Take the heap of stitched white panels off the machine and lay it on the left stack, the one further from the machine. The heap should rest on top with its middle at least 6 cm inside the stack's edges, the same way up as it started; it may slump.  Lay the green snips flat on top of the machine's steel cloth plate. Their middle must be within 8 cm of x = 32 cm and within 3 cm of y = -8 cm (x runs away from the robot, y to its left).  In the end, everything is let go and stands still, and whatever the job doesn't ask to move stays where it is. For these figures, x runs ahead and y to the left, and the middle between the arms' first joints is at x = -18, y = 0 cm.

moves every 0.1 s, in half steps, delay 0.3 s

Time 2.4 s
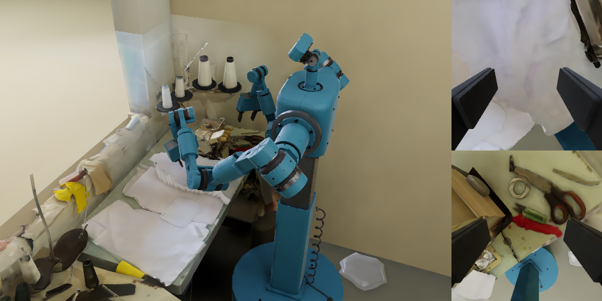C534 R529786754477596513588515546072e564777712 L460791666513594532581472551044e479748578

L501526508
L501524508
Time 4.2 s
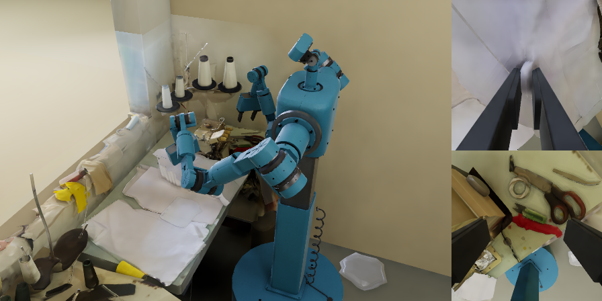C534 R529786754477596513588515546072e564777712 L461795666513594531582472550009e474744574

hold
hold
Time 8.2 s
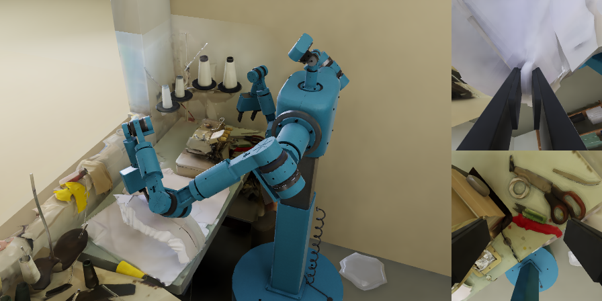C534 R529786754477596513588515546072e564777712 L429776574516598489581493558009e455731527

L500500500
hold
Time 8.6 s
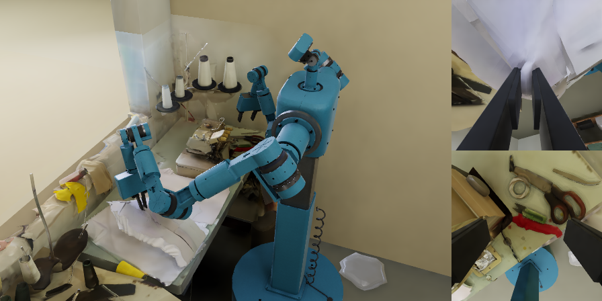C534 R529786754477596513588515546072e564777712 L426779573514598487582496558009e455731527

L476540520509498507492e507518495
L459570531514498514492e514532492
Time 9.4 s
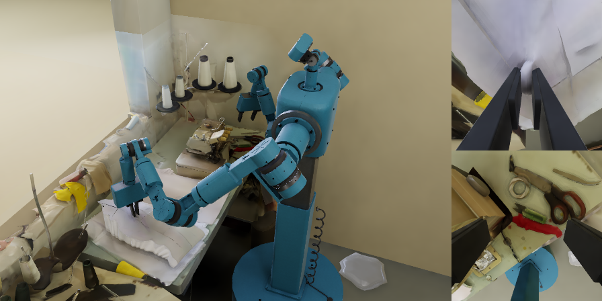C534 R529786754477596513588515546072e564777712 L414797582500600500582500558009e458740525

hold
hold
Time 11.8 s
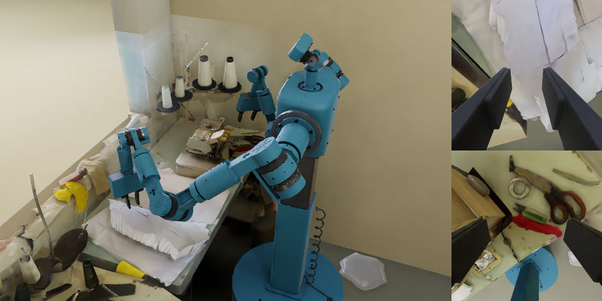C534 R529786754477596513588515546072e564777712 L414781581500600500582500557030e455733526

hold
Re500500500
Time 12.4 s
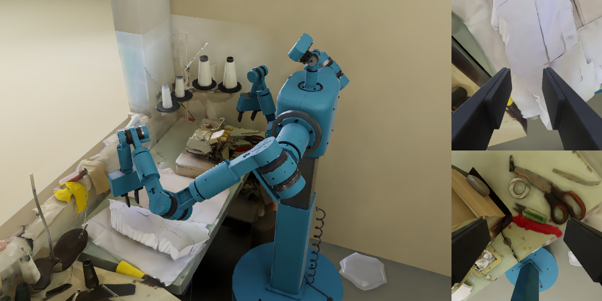C534 R529786754477596513588515545072e564777712 L414780581500600500582500557030e455732526

R502514506493520505500e517510504
R501516508493522505500e519512503
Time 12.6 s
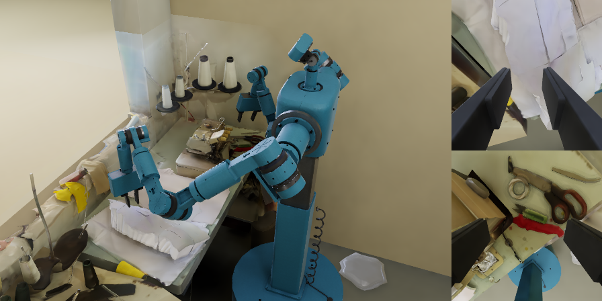C534 R529787754476596513590517541072e565778712 L414780581500600500582500557030e455732526

R501518508493526505500e521512505
R500520506492530507500e525514503
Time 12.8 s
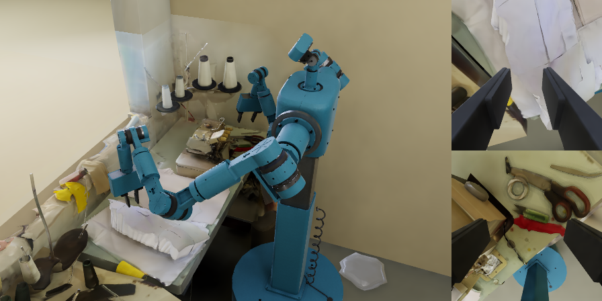C534 R529788754475596513592519533072e567779712 L414780581500600500582500557030e455732526

R502522506490532506500e527514504
R502524506488532507500e528514506
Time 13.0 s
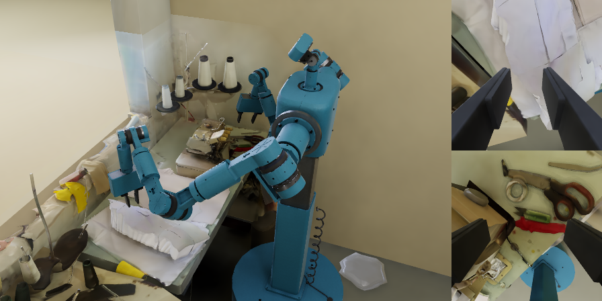C534 R529790755475596513594521526072e568780712 L414780581500600500582500557030e455732526

R503524507488534509500e530516505
R505524507486536508500e533516507
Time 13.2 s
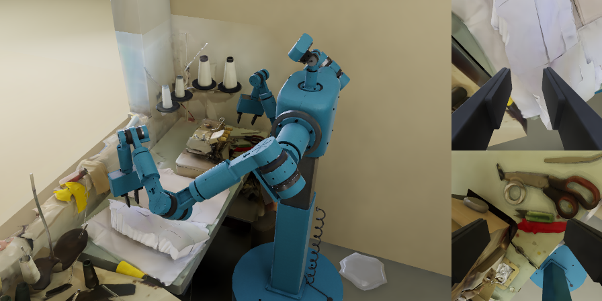C534 R529792756473596512596526510072e572782713 L414780581500600500582500557030e455732526

R504526505486538508500e533514507
R506526504486538508500e534516506
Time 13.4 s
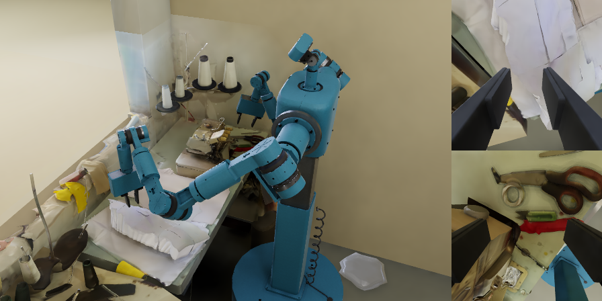C534 R529795756472595512596529496072e575784713 L414780581500600500582500557030e455732526

R507526502483538507500e534514506
R505526502481540507500e535514508
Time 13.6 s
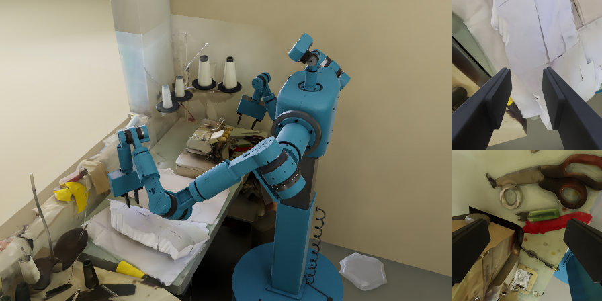C534 R529798757470595511593532480072e579785714 L414780581500600500582500557030e455732526

R505524502481540507500e537514507
R507524502481540507500e538512504
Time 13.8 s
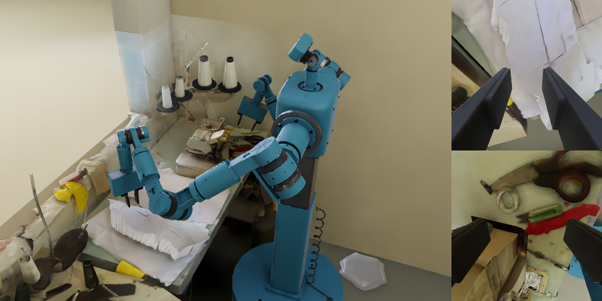C534 R529800757469595509588532465072e583787714 L414780581500600500582500557030e455732526

R508524499481540507500e538512504
R510524498481540505500e538510504
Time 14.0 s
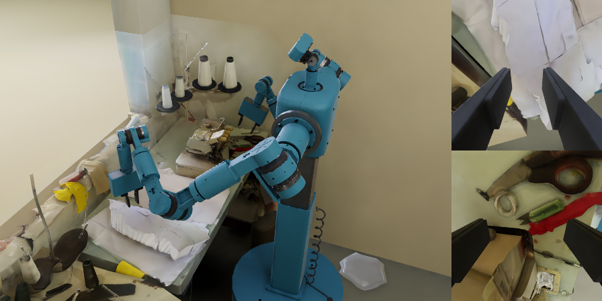C534 R530802757467594508582532453072e585788715 L414780581500600500582500557030e455732526

R509522496481538505500e536510505
R507520497481536505500e536508505
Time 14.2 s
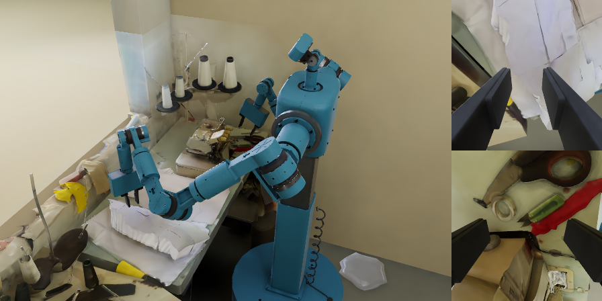C534 R530806757465594506570530435072e590789716 L414780581500600500582500557030e455732526

R507520497480536504500e533508507
R509518496482534503500e532506505
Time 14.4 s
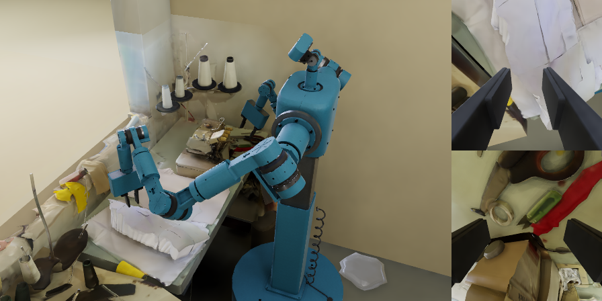C534 R531807757464593504561527425072e593790716 L414780581500600500582500557030e455732526

R509516496483530505500e531506503
R509514496483528505500e529504504
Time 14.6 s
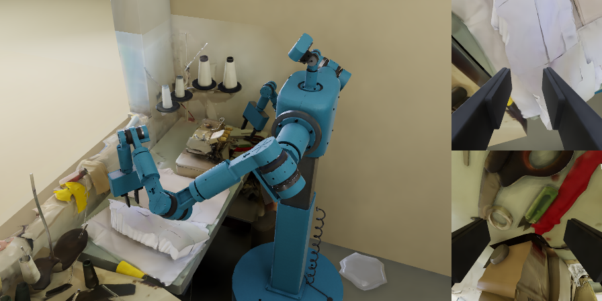C534 R531810756462593502546520414072e598791717 L414780581500600500582500557030e455732526

R509512496484528502500e526504505
R507512497486524501500e523502504
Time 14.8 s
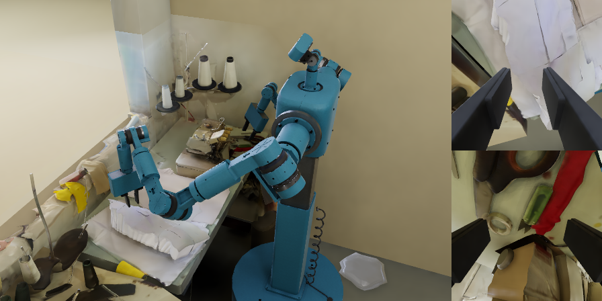C534 R532812756461592500535515408072e601792717 L414780581500600500582500557030e455732526

R506510498487520501500e520502503
R506508498489518500500e516502502
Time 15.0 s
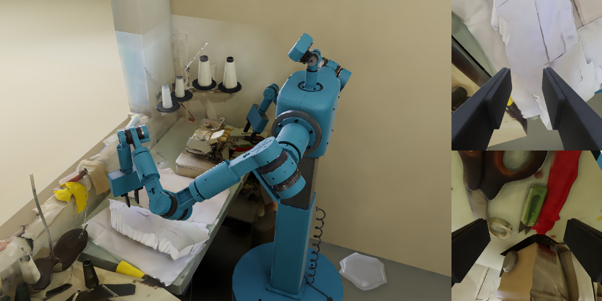C534 R533813755460592499524509403072e604792717 L414780581500600500582500557030e455732526

R504506499492514501500e515502500
R504504499494510502500e511502500
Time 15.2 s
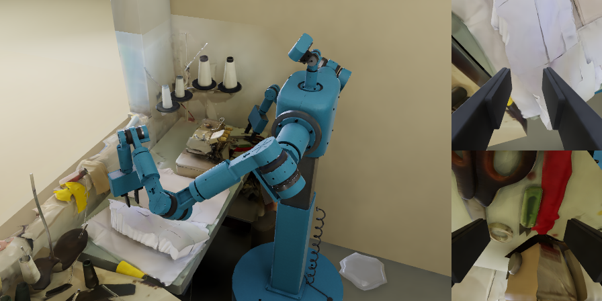C534 R533814755459591497517505402072e606793717 L414780581500600500582500557030e455732526

R504502499496506501500e506500500
Re501500502
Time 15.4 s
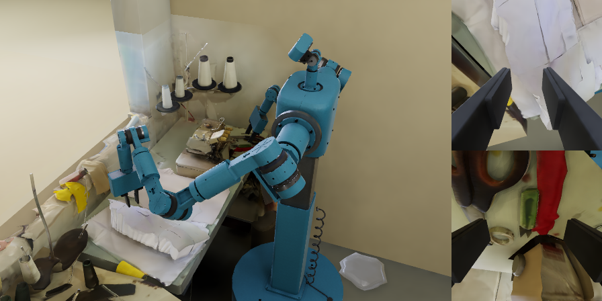C534 R534814755459591497512502401072e608793718 L414780581500600500582500557030e455732526

hold
hold
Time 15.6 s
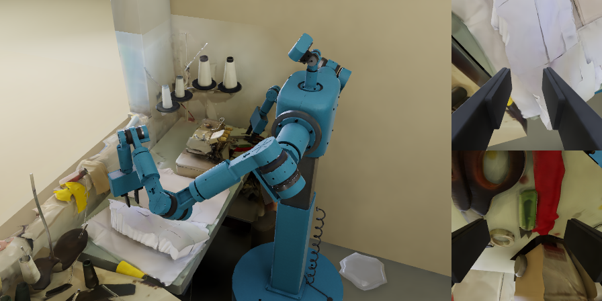C534 R534815754458591496510500400072e609793717 L414780581500600500582500557030e455732526

hold
hold
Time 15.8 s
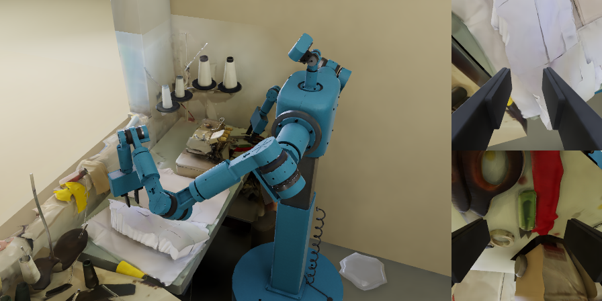C534 R534815754458591496509500400072e609793717 L414780581500600500582500557030e455732526

R494512500500500500465
R489522500500500500465
R490524497499500498478
R490526497499500498493
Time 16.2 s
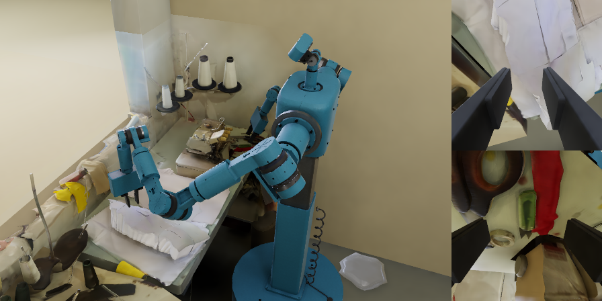C534 R533816755458590496509500400060e609793717 L414780581500600500582500557030e455732526

R490526497
R490524497
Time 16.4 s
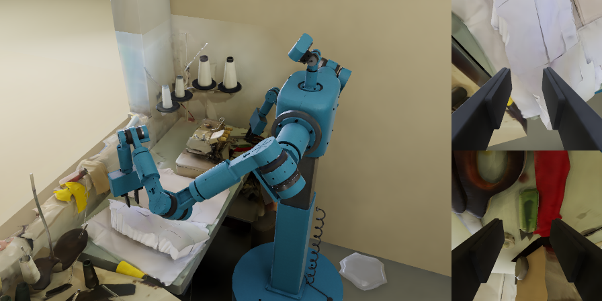C534 R532818755458591496509500400041e610793716 L414780581500600500582500557030e455732526

R489526498
R493518498
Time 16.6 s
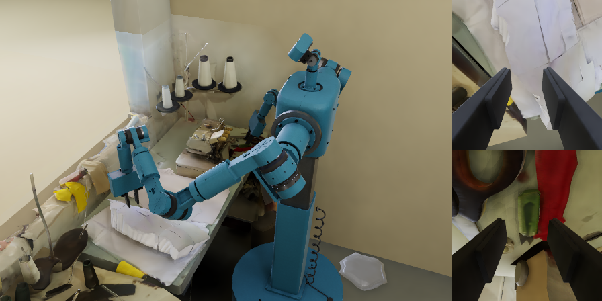C534 R531821755458591496509500400039e610793716 L414780581500600500582500557030e455732526

R496512500
R494514500e511500506
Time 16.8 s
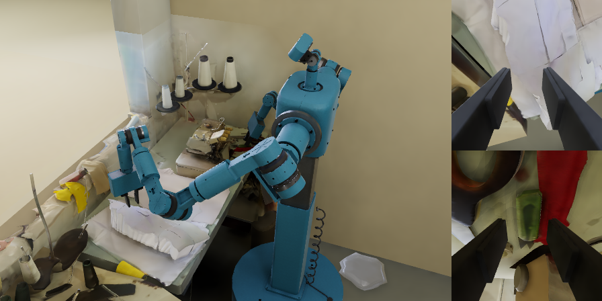C534 R530824754458591496509500400038e610793715 L414780581500600500582500557030e455732526

R497508499500500500462e511500506
R500500500500500500462
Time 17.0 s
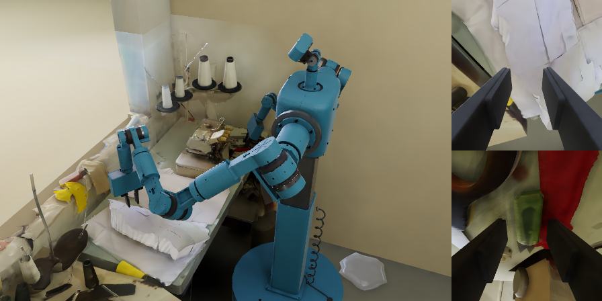C534 R529825754458591496509500400038e611793715 L414780581500600500582500557030e455732526

R500500500500500500475
R503500501500500500475
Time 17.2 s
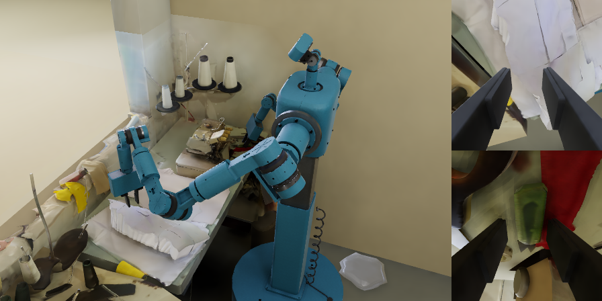C534 R528825754457590496508500400026e611793715 L414780581500600500582500557030e455732526

R502498499500500500475
hold
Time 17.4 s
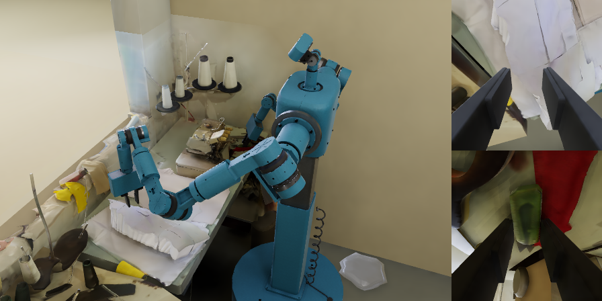C534 R528825754457590496508500400025e611793715 L414780581500600500582500557030e455732526

hold
hold
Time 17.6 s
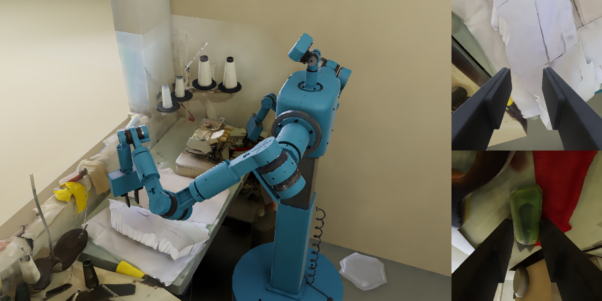C534 R529825754457590496508500400025e611793715 L414780581500600500582500557030e455732526

R504490500
R509478501
R509474501501498497490
R507474502
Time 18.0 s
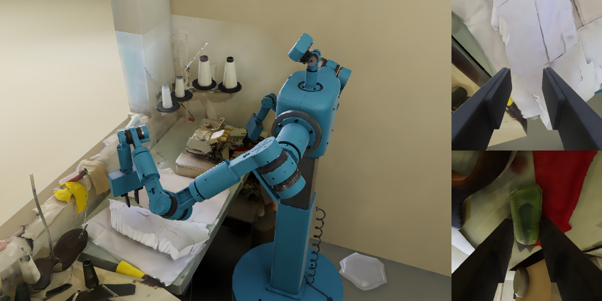C534 R529825754458591496508500400025e611793715 L414780581500600500582500557030e455732526

R503484501
hold
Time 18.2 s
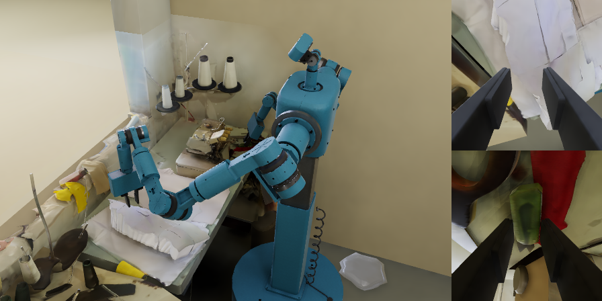C534 R531822754459591496509500400025e610793716 L414780581500600500582500557030e455732526

hold
hold
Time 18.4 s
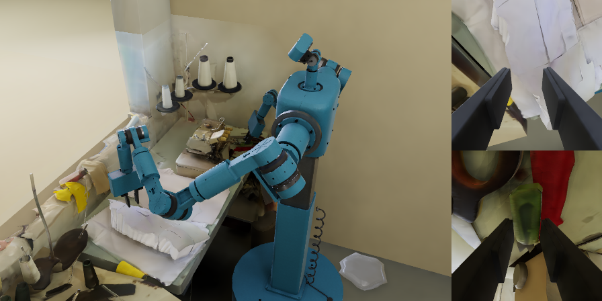C534 R531820754459591496509500400025e610793717 L414780581500600500582500557030e455732526

R509494496500498496490
R519486493502494489490
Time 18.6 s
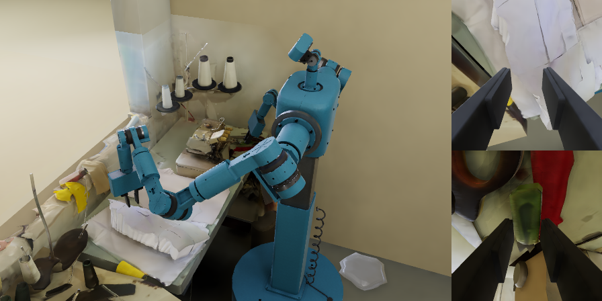C534 R531820754459591496509500400025e609793717 L414780581500600500582500557030e455732526

R519484493503494486490
R519484493503494486490
R519484493501494487490
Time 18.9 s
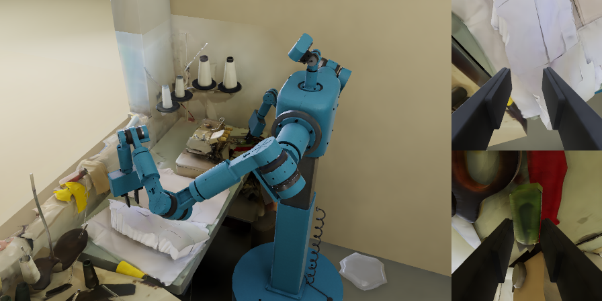C534 R533819753464593495512500401025e608793719 L414780581500600500582500557030e455732526

R517482495502494489490
R519482493504494488490
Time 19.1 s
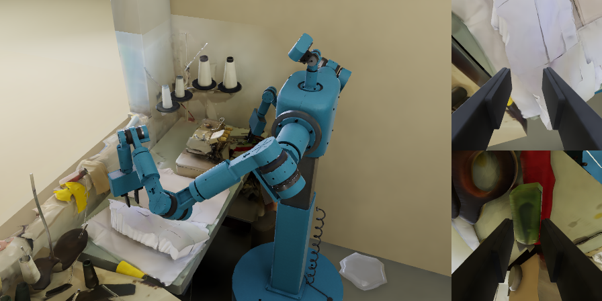C534 R536817752469595496514500401025e606792721 L414780581500600500582500557030e455732526

R519484493503494486490
R519484493503494486490
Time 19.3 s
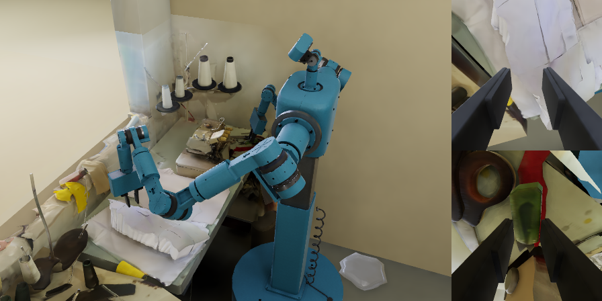C534 R538815751474596496516500401025e603792722 L414780581500600500582500557030e455732526

R519484493503494486490
R519484493501494487490
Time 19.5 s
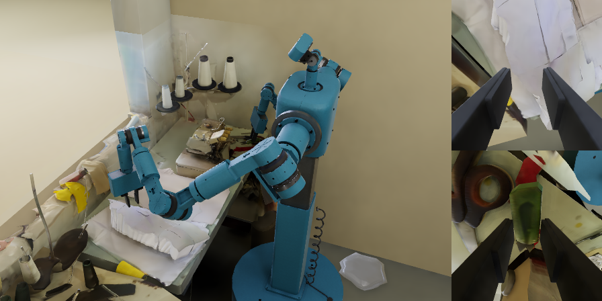C534 R540814750479598496518500402025e601791724 L414780581500600500582500557030e455732526

R517484493502494489490
R507490497502496495490
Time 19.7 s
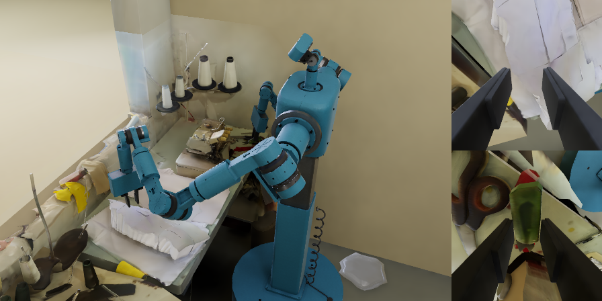C534 R542812750484599497520500402025e599790725 L414780581500600500582500557030e455732526

hold
hold
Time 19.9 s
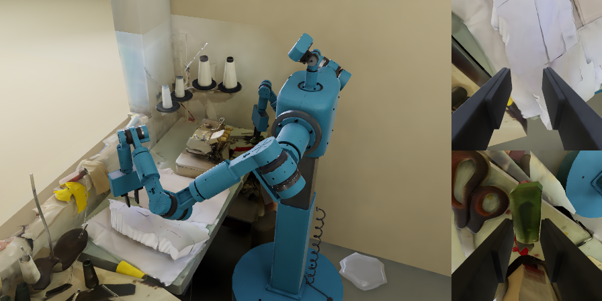C534 R545810749490599497523499403025e597790726 L414780581500600500582500557030e455732526

hold
R496500489e496500495
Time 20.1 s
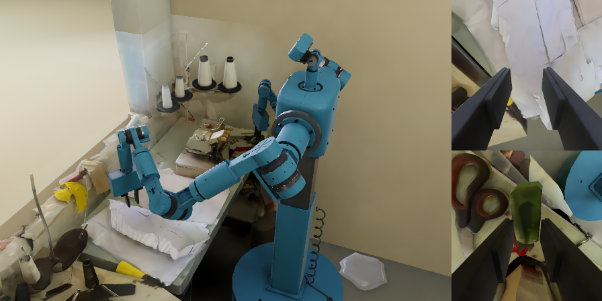C534 R545810749490600497523500403025e596789726 L414780581500600500582500557030e455732526

R481494458499494498490e486498486
R466486419497488499490e472496472
R456478386498482501490e462494459
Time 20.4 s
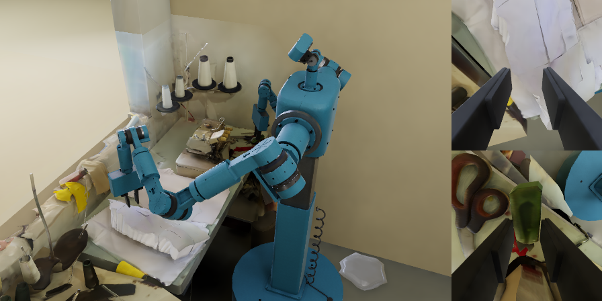C534 R545810748490600498523500403025e595789726 L414780581500600500582500557030e455732526

R452470362499478503490e456490448
R457462345499476503490e451486440
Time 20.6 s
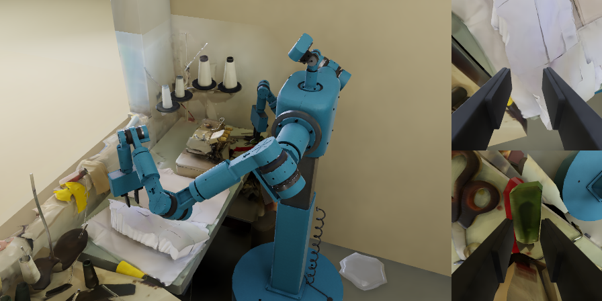C534 R541808740491600497527499404025e593789723 L414780581500600500582500557030e455732526

R469456338501476504490e448482434
R479452343504476505490e452478433
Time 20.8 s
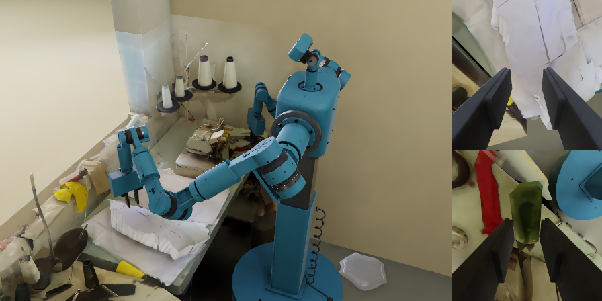C534 R537806729491600496533499405025e589788719 L414780581500600500582500557030e455732526

R490452354505476507490e455476434
R500454373506478509490e461476440
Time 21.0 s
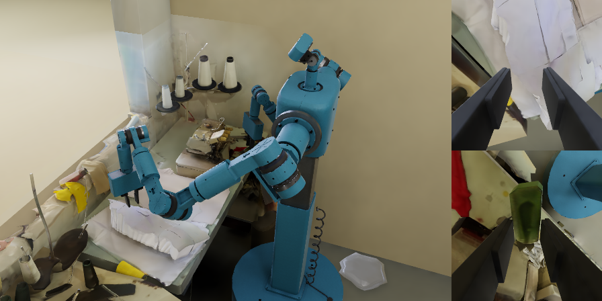C534 R533800707491599495542500409025e582786711 L414780581500600500582500557030e455732526

R505460397505482507490e469478448
R505468425504486505490e477482457
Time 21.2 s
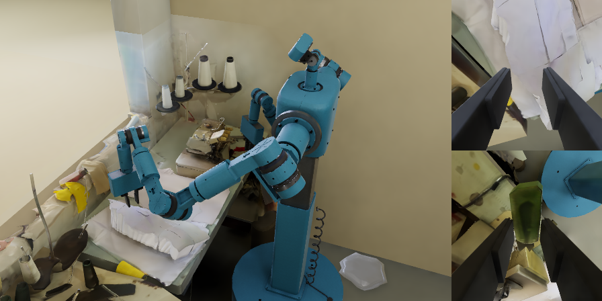C534 R532797695490599496548502412025e579784706 L414780581500600500582500557030e455732526

R504480455502492506490e488488475
R502492484e497496493
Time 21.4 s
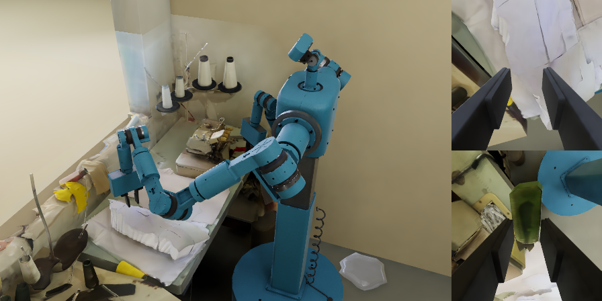C534 R532791680487599498556506417025e574781698 L414780581500600500582500557030e455732526

hold
hold
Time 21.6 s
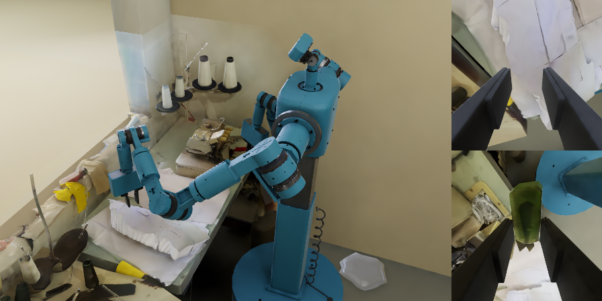C534 R532788674484599498558508419025e573780695 L414780581500600500582500557030e455732526

hold
hold
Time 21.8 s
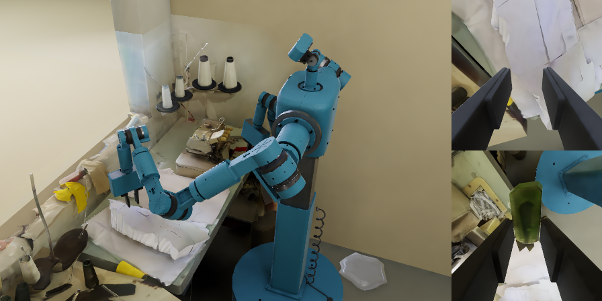C534 R533788674484599498559508419025e572779695 L414780581500600500582500557030e455732526

R497502499500502500490e498498501
R488502496500510500490e494498502
R476502494501520502490e490494502
R467504492501526504490e486494503
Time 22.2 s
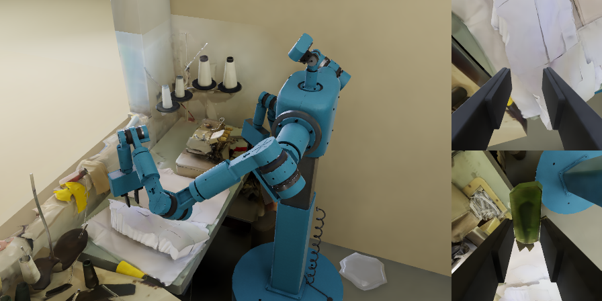C534 R532788674484599498558508419025e572779695 L414780581500600500582500557030e455732526

R460506492500534504490e483492507
R453508490500540506490e481490507
